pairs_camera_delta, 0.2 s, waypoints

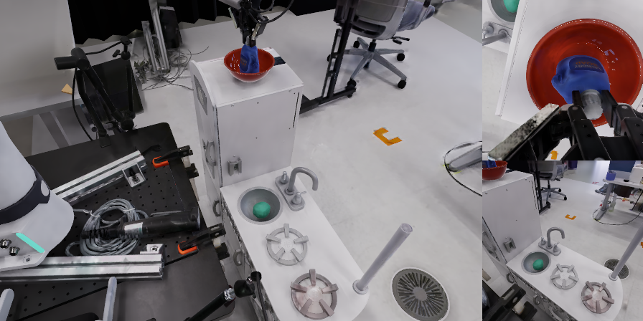R 24 -356 955, 5 66 75, -67 -54 51, 25. Camera 965, 0 -67 -74

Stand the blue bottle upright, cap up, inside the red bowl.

position x=+0 y=-1 z=+3 rotation rx=+1.0 ry=+0.8 rz=-0.3 grip=-25
